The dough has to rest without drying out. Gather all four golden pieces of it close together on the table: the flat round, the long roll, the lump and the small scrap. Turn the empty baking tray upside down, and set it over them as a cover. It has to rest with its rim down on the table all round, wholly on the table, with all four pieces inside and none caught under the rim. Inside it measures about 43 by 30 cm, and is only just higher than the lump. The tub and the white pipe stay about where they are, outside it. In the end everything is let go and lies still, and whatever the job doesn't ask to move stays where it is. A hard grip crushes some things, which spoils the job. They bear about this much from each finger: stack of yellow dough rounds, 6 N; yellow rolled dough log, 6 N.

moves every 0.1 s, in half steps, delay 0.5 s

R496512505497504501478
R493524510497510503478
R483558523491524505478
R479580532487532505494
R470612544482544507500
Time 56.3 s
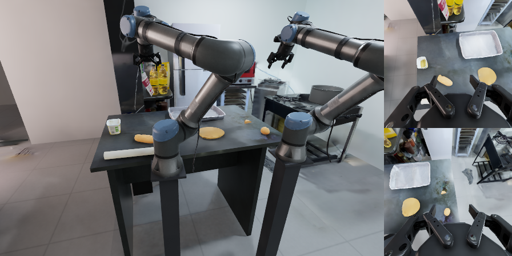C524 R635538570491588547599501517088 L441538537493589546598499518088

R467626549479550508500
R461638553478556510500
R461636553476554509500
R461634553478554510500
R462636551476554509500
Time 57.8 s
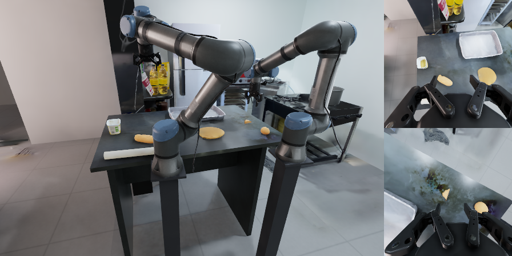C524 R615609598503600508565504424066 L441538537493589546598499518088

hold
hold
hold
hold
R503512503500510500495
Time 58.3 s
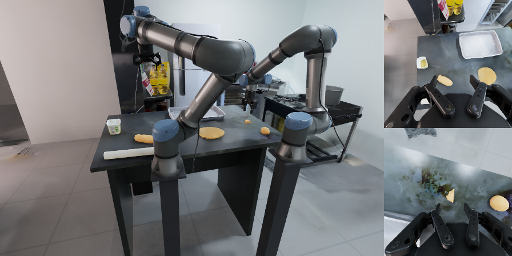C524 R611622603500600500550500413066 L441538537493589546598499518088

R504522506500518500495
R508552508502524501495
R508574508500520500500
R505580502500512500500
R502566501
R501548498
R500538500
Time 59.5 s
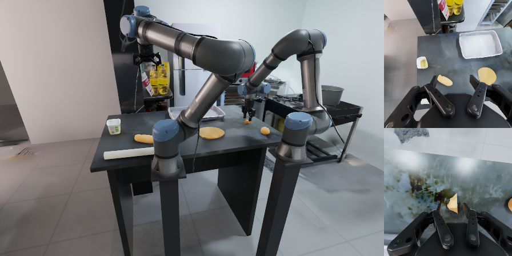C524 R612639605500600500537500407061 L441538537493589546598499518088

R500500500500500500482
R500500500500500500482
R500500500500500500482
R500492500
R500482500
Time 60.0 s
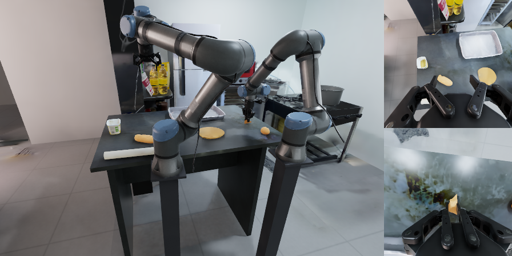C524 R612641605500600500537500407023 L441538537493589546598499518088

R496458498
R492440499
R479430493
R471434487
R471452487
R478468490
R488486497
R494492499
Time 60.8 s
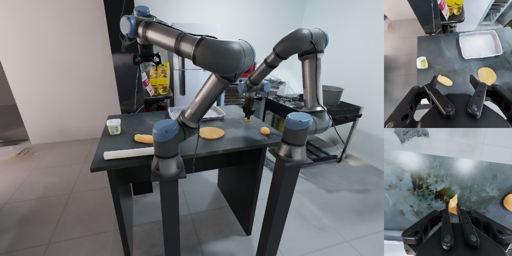C524 R612634604500600500537500407023 L441538537493589546598499518088

hold
hold
hold
R491498496500504500490
R480498491500506500490
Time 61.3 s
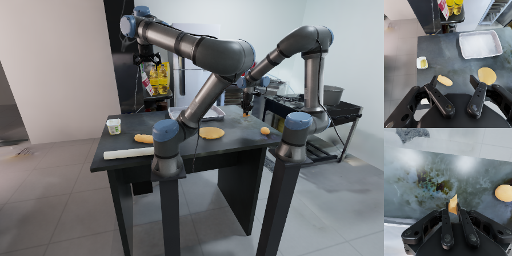C524 R607626602500600500537500407023 L441538537493589546598499518088

R453498477500516500490
R434498467500520500490
R401498452500532500490
R383498444500536500490
R369498436500542500490
R369498436500540500490
R371500437500542500490
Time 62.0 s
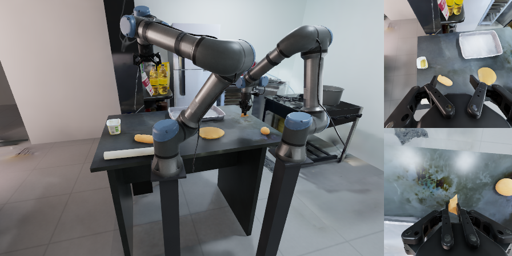C524 R602625600500600500532500405023 L441538537493589546598499518088

R372504439500542500490
R408536455500530500490
R442564472500516500490
R482578490
R493568495
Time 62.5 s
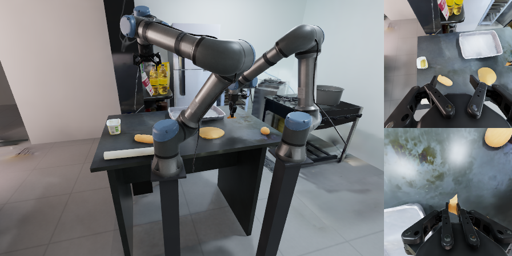C524 R575625587500600500503500400023 L441538537493589546598499518088

R503550499
R503536499
R503518499500500500524
R503510499500500500524
R503504499500500500524
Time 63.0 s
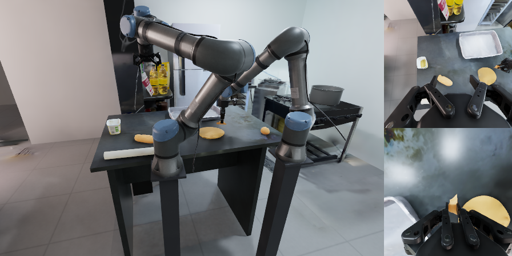C524 R559634579500600500486500401023 L441538537493589546598499518088

R502502501500500500516
hold
hold
hold
hold
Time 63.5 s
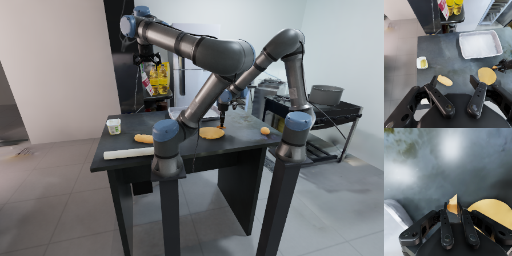C524 R559640579500600500486500401037 L441538537493589546598499518088

R500488500
R500476500
R501438498
R503412499
R528404491500518500540
R556420483500538500540
R600454467500566500540
R623480458500580500528
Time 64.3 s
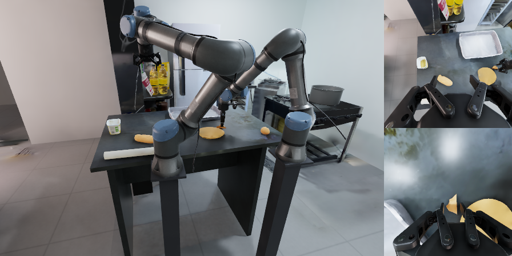C524 R559638579500600500486500401047 L441538537493589546598499518088

R641500453500590500515
R640500455502590501500
R640500455502590501500
R641500453500590500500
R641500453500590500500
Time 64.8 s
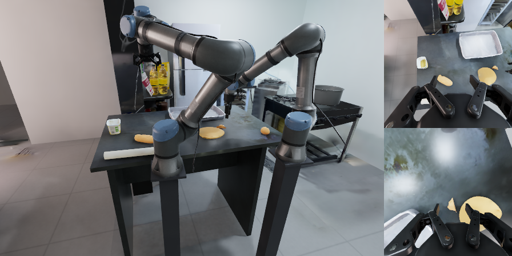C524 R571622575500600500460500408079 L441538537493589546598499518088

R641500453500588500500
R626500457502580501500
R613500462500572500500
R577500473500550500500
R554500482500534500500
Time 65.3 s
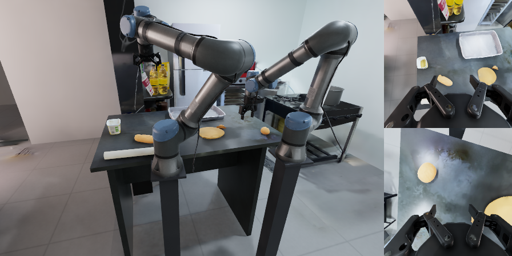C524 R603622565501600500410500456087 L441538537493589546598499518088

R521500492500514500500
R511500496500506500500
hold
hold
hold
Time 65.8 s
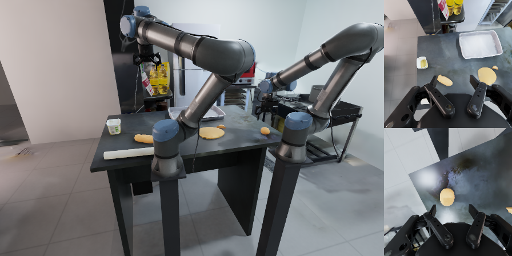C524 R628623556500600500400500509087 L441538537493589546598499518088

R500510500
R500522500
R503552499
R505574498
R508578497
R505566498
R503544499
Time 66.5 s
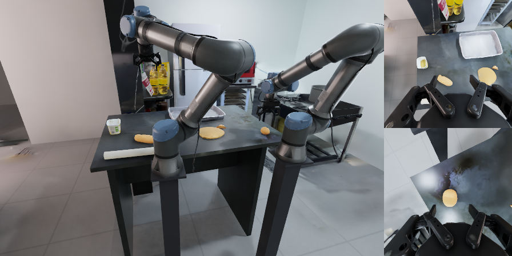C524 R630624556500600500401500514087 L441538537493589546598499518088

R501536498
R501518498500500500460
R500510500500500500460
R500502500500500500460
R500502500500500500460
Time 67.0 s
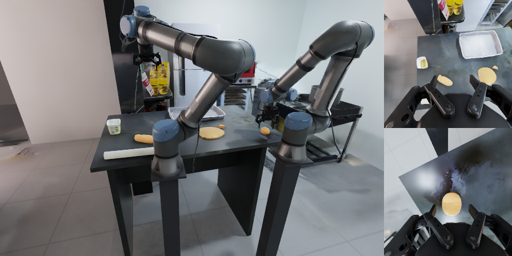C524 R631638555500600500401500514087 L441538537493589546598499518088

R500500500500500500471
R500500500500500500472
R500500500500500500472
R500500500500500500473
R500492500
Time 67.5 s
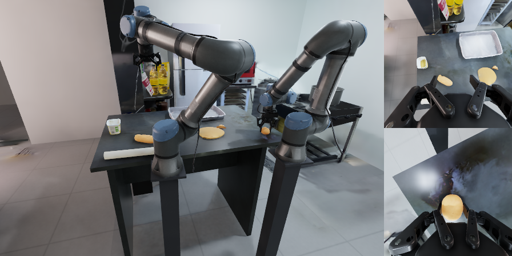C524 R631641555500600500401500514057 L441538537493589546598499518088

R500482500
R496458500
R491440500
R476432500
R466436498
R466454498
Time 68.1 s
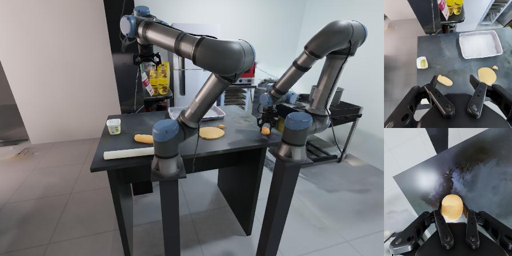C524 R631641555500600500401500514056 L441538537493589546598499518088

R476468500
R489488500
R495494502
hold
hold
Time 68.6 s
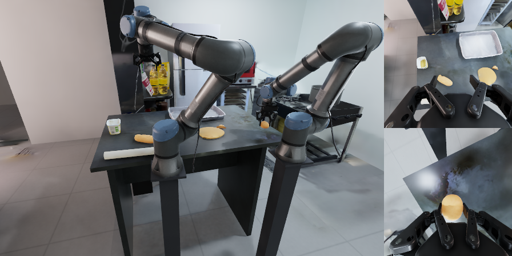C524 R627628555500600500401500514056 L441538537493589546598499518088

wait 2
R487498499
R477498498
R447498496
R426498494
R391498489
R371498489
R354498488
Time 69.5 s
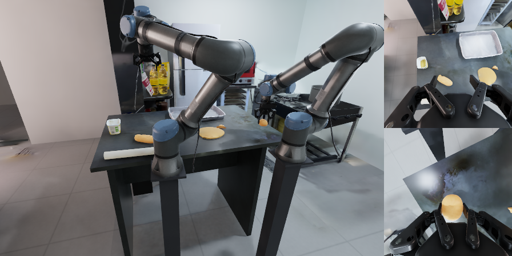C524 R624626555500600500401500514056 L441538537493589546598499518088

R354498488
R357500487
R359504488
R401536491
R440564493
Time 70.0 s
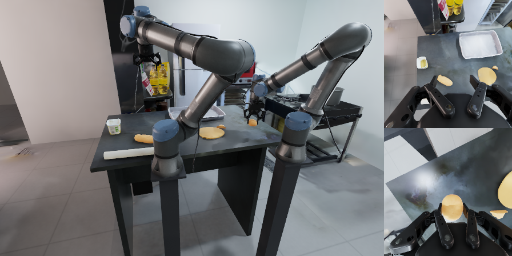C524 R603625553500600500401500514056 L441538537493589546598499518088

R484576497
R493566497
R503546499
R503536499
R501518498500500500515
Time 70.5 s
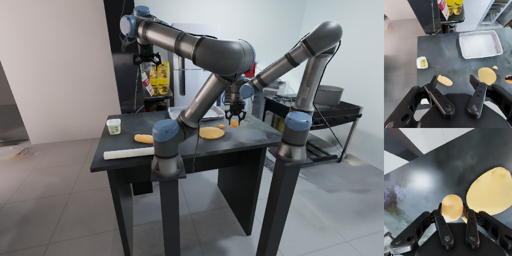C524 R574628551500600500401500514056 L441538537493589546598499518088

R501510498500500500515
R503502499500500500515
R503500499500500500510
hold
hold
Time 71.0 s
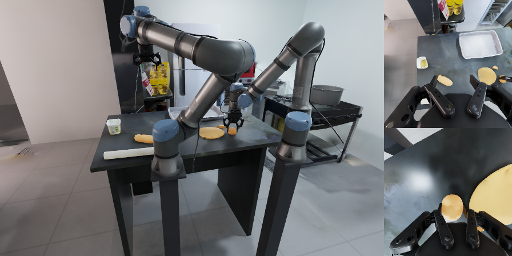C524 R572640551500600500401500514056 L441538537493589546598499518088

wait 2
R500486500 L499514497498494499500
R500472500 L497528497497490497500
R499434502 L491564490491476492500
R501408503 L489590486488466488500
R522386520500500500517 L484626482482452486500
R543386536500500500517 L482642481480446485500
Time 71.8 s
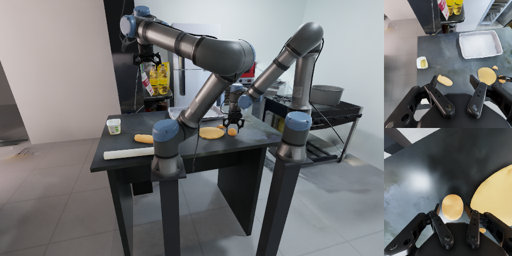C524 R573641550500600500401500514070 L441538537493589546598499518088

R572394560500500500517 L481654479479442482500
R588406569500500500505 L482652477479444482500
R599414578 L484650478479444482500
R601412579 L484652478479444482500
R599412578 L484652478479442482500
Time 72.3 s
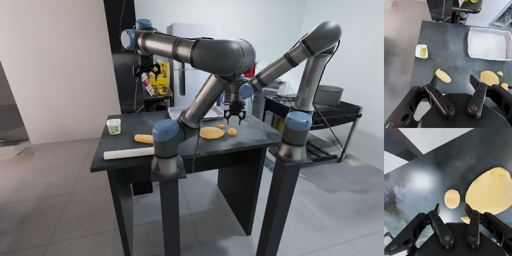C524 R575624552500600500401500513077 L438556534489593536591494541088

R601414579 L482652477479442482500
R601414579 L483636479480448485500
R601414579 L486622483482454486500
R601414579 L490586487489468491500
R601416579 L495560491492478492500
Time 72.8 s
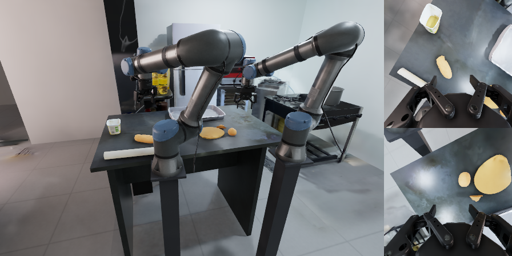C524 R595603568501600500401501513088 L434590529491598516563493578088

R592424573 L498524495497490497500
R583432565 L499510497
R559452545
R541468531
R516486514
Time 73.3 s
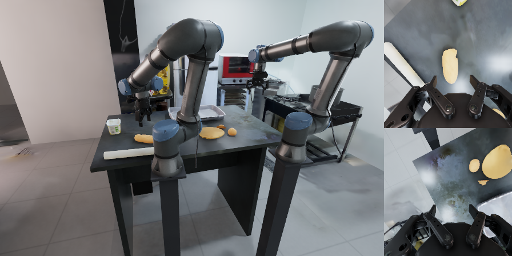C524 R618583586500600500401500513088 L431617526499600501531499595088

R508494506
hold
hold
L499510502
L499520502
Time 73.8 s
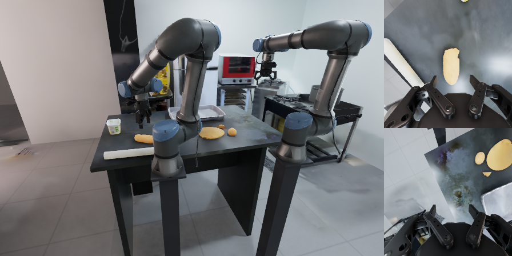C524 R632571597500600500401500513088 L431619525500600500528500596088

L500550500500502500500
L501572498
L499590497
L498590499500502500500
L500574500
L501558498
L501538498
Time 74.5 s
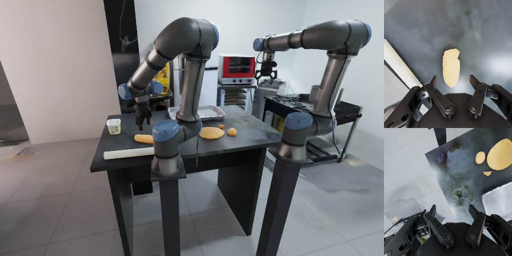C524 R633570597500600500401500513088 L431624525500600500528500596088

L503532499
L502518501
L503508499
hold
hold
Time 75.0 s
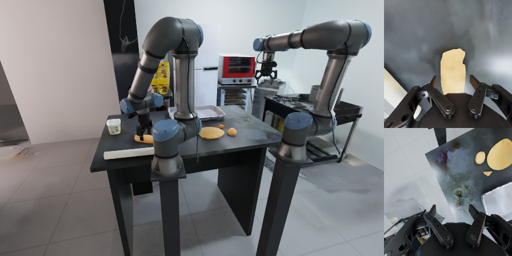C524 R633570597500600500401500513088 L430640525500600500529500596088

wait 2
L502500501500502500490
L500498500500502500490
L500494500500500500480
L500492500500500500489
L499492502500500500491
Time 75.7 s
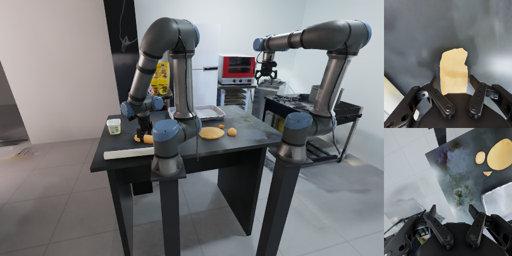C524 R633570597500600500401500513088 L430643525500600500529500596088

L499496502
L499490502
L500486500
L500470500
L501460503
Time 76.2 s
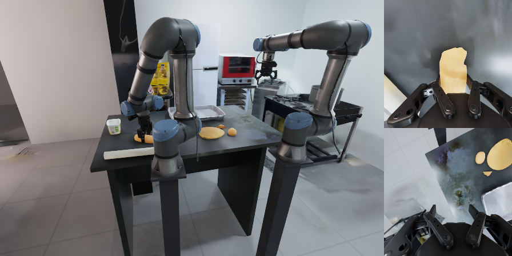C524 R633570597500600500401500513088 L430643525500600500530500595067

L508454506
L516458507
L519470506
L513480506
L507492503
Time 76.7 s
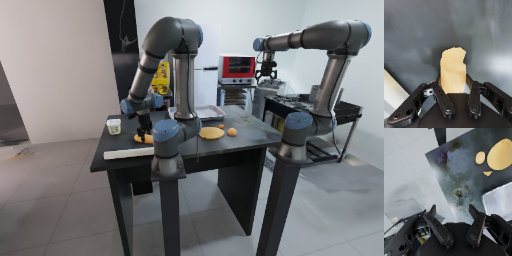C524 R633570597500600500401500513088 L431639525500600500530500595067

L501496503
hold
hold
hold
L492502499500500500521
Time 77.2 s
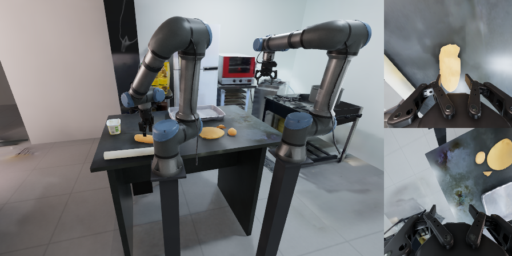C524 R633570597500600500401500513088 L434632526500600500530500595067

L485506495500502500521
L478526495500502500519
L480542496500502500507
L489552495
L497548497
L501540498
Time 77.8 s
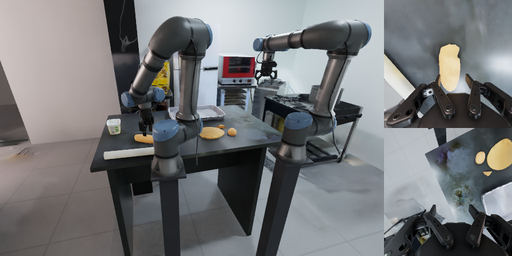C524 R633570597500600500401500513088 L433632526500600500530500595075

L501532498
L500516500
L503508499
L500502500
hold
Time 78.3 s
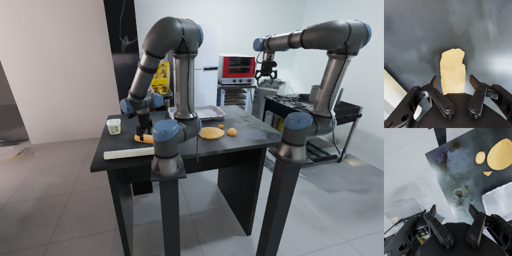C524 R633570597500600500401500513088 L430640525500600500531500595088

L500500500500500500490
L500498500500500500490
L500494500500500500481
L500492500500500500490
L500492500500500500490
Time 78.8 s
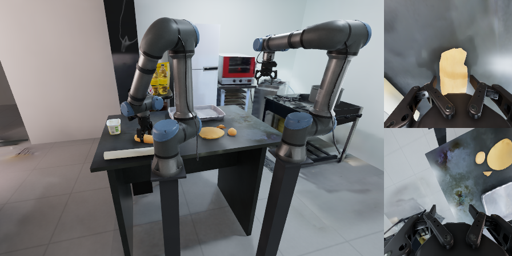C524 R633570597500600500401500513088 L430643525500600500531500595088

L500496500
hold
hold
hold
hold
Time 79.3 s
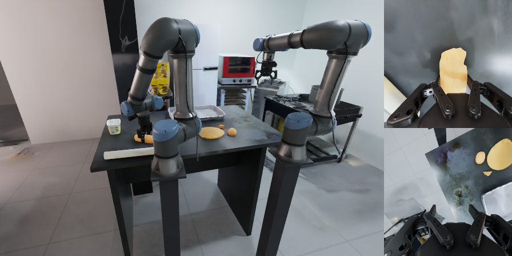C524 R633570597500600500401500513088 L430643525500600500531500595068

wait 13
L500500500500500500506
L500500500500500500506
L500500500500500500496
L500500500500500500493
L500498500500500500494
hold
hold
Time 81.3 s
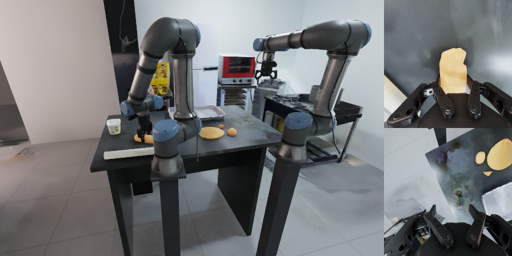C524 R633570597500600500401500513088 L430642525500600500531500595070

hold
hold
hold
hold
hold
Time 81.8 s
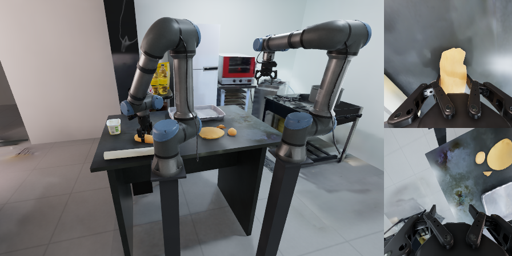C524 R633570597500600500401500513088 L430642525500600500531500595066

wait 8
L500502500500500500506
L500504500500500500506
L500502500500500500496
L502500501500500500493
L503498499500500500494
hold
hold
hold
hold
